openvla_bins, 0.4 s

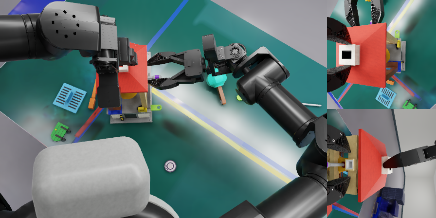R -46 -106 931, -97 11 24, -4 -96 29, 49. L -118 -125 861, -1 4 100, -100 4 -1, 42. Camera 1114, 0 -29 -96

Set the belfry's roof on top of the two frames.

128 128 128 128 128 128 137 128 129 131 128 127 130 0
